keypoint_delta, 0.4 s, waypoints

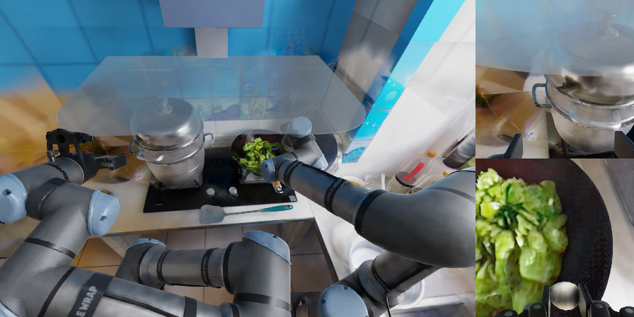R 238 712 678, 6 91 41, 99 0 -13, 30. L -381 468 438, -2 54 84, 100 2 2, 88. Camera 1109, 2 73 68, 100 -3 0

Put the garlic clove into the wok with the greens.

R395557592528503487467503495
